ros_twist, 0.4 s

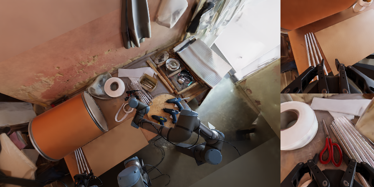R 744 129 8, 47 -8 -88, -16 -99 0, 88. L 221 682 110, 41 -11 -90, -26 -97 0, 44. Camera 345 183 1400, 27 -10 -96, -34 -94 0

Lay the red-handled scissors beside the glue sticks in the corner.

right_twist: {linear: {x: 0.000, y: -0.001, z: 0.000}, angular: {x: 0.00, y: 0.00, z: -0.01}}
right_gripper: {position: 0.046}
left_twist: {linear: {x: 0.017, y: -0.154, z: 0.055}, angular: {x: 0.00, y: 0.00, z: -0.39}}
left_gripper: {position: 0.047}
